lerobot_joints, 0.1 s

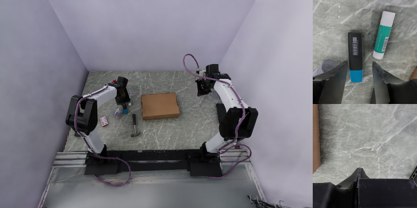R joints -1 94 82 -50 -6 -12, 371 -301 162, 45 11 -89, 22 -98 -1, 0. L joints -16 105 70 -35 -13 -33, 372 214 56, 40 11 -91, 33 -95 3, 41. Camera -124 5 855, 52 -3 -86, -2 -100 2
{"right_j1.pos": -0.9, "right_j2.pos": 94.5, "right_j3.pos": 81.5, "right_j4.pos": -50.4, "right_j5.pos": -6.3, "right_j6.pos": -11.9, "right_grip.pos": 0, "left_j1.pos": -16.4, "left_j2.pos": 104.6, "left_j3.pos": 70.2, "left_j4.pos": -34.8, "left_j5.pos": -12.9, "left_j6.pos": -33.4, "left_grip.pos": 46}

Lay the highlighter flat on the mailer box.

{"right_j1.pos": -0.9, "right_j2.pos": 94.6, "right_j3.pos": 81.5, "right_j4.pos": -50.4, "right_j5.pos": -6.3, "right_j6.pos": -11.9, "right_grip.pos": 0, "left_j1.pos": -15.8, "left_j2.pos": 107.5, "left_j3.pos": 67.5, "left_j4.pos": -30.9, "left_j5.pos": -12.7, "left_j6.pos": -32.7, "left_grip.pos": 47}
